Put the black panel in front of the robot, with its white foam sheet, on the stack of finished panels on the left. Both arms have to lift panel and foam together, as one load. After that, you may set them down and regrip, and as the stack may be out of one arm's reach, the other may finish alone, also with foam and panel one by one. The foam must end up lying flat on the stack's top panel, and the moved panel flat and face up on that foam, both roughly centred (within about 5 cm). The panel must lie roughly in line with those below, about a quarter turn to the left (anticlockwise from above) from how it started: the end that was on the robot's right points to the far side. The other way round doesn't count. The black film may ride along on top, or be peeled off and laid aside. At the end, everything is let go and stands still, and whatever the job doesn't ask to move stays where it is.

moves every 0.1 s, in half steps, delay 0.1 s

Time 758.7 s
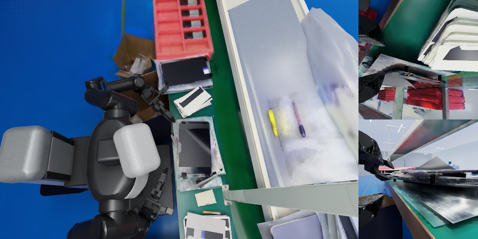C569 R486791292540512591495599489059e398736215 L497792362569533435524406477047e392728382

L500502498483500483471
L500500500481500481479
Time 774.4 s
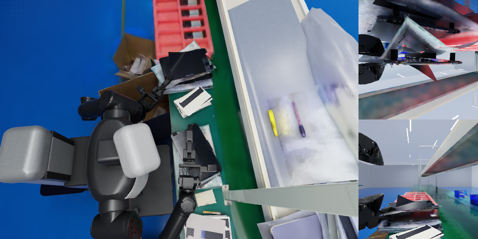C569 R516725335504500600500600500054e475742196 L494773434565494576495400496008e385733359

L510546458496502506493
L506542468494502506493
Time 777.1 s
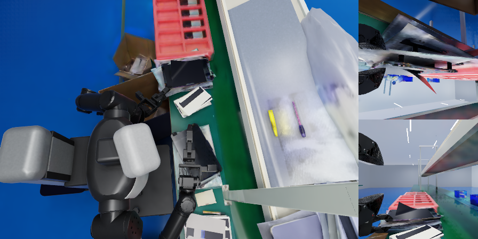C569 R516725335504500600500600500054e475742196 L489785421564522574514402517032e380725365

L449484437
L449478439e467456482
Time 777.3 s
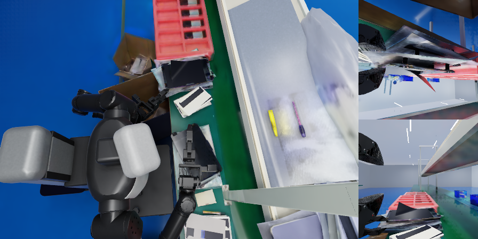C569 R516725335504500600500600500054e475742196 L484785415564522574514402517032e377722362

L449472439500500498507e468452490
L453470437500502498507
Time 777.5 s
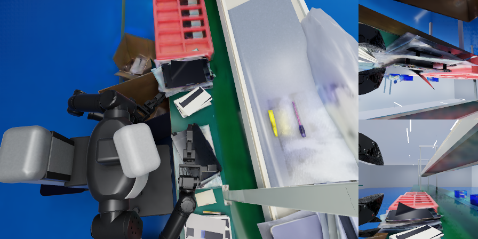C569 R516725335504500600500600500054e475742196 L478783409564522574514403517034e374717360

L464472452502502498508
L474476467502500498505
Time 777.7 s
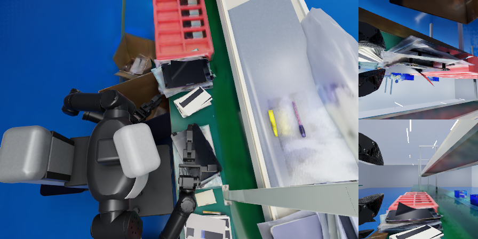C569 R516725335504500600500600500054e475742196 L473782403564523573515403517039e371713358

L493480486e495486510
L502486498e501496516
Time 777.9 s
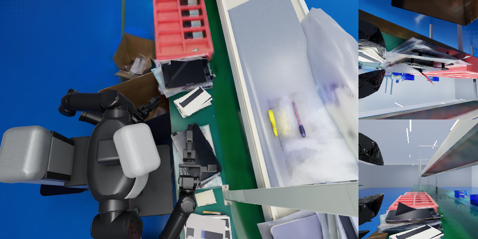C569 R516725335504500600500600500054e475742196 L471781401563523574515403517041e370712358

L510486503
L508486502
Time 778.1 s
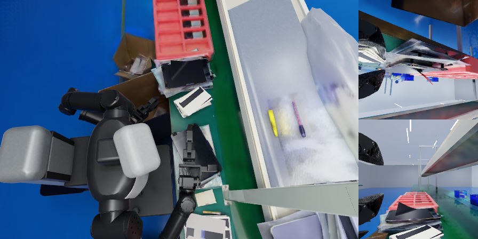C569 R516725335504500600500600500054e475742196 L471781401564523574515403517041e370711359

L508486502
L508486502
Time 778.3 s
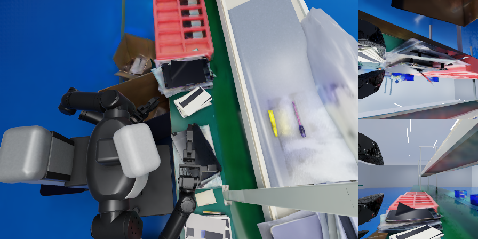C569 R516725335504500600500600500054e475742196 L472780401564522574515403517041e370711359

L508490502
L504494502
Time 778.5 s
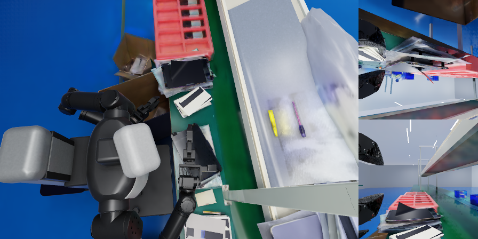C569 R516725335504500600500600500054e475742196 L472780401564522574514402516041e371711359

L502496500
hold
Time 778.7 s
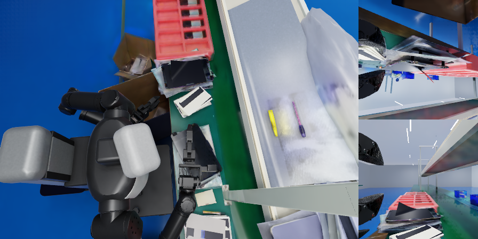C569 R516725335504500600500600500054e475742196 L472779401564521574514402516041e371712359

hold
hold
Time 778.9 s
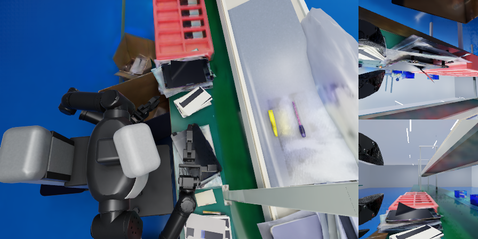C569 R516725335504500600500600500054e475742196 L472779401564521574514402516041e371712359

hold
hold
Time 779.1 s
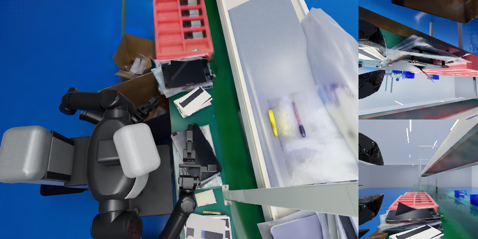C569 R516725335504500600500600500054e475742196 L472779401564521574514402516041e371712359

hold
hold
